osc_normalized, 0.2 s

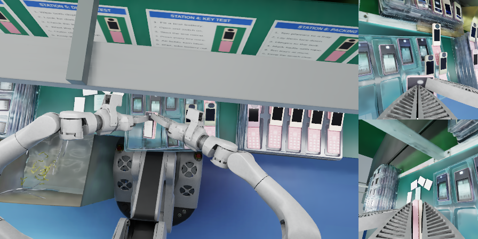R 522 -24 200, 38 77 -51, 11 -58 -81, 16. L 512 16 204, 24 -56 -80, -12 -83 54, 0. Camera 346 -137 1328, 15 2 -99, 9 -100 0

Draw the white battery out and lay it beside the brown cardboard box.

[-0.003, 0.001, 0.001, 0.000, 0.000, 0.000, 1.00, 0.013, -0.003, 0.006, 0.000, 0.000, 0.000, 1.00]
